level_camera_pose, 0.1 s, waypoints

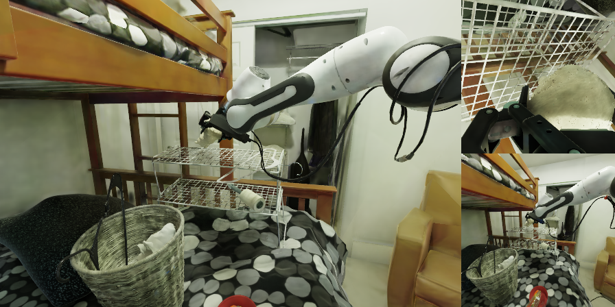R -82 127 898, -49 64 59, -86 -48 -19, 76. Camera 590, 0 22 98, 100 0 0
R480532474451564559414452481076

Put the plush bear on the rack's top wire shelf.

R480535481449559563415456472036
